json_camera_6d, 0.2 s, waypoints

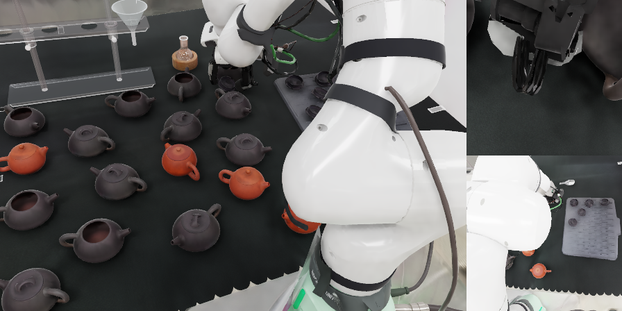R -18 -207 1194, -15 55 82, -98 -22 -3, 49, tips -14 -75 260, -15 -2 267, -38 -48 187, -55 -49 184, -73 -50 175. Camera 724, 4 -71 -70
{"arm": {"position": [-0.018, -0.207, 1.194], "rotation": [-0.159, 0.809, -0.566, -0.976, -0.216, -0.034], "gripper": 0.049, "thumb": [-0.014, -0.075, 0.260], "index": [-0.015, -0.002, 0.267], "middle": [-0.038, -0.048, 0.187], "ring": [-0.055, -0.049, 0.184], "little": [-0.073, -0.050, 0.175]}}

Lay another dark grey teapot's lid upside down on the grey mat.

{"arm": {"position": [0.004, -0.250, 1.141], "rotation": [-0.216, 0.781, -0.586, -0.967, -0.254, 0.017], "gripper": 0.034, "thumb": [-0.014, -0.075, 0.261], "index": [-0.015, -0.002, 0.267], "middle": [-0.038, -0.048, 0.187], "ring": [-0.055, -0.049, 0.184], "little": [-0.073, -0.050, 0.175]}}
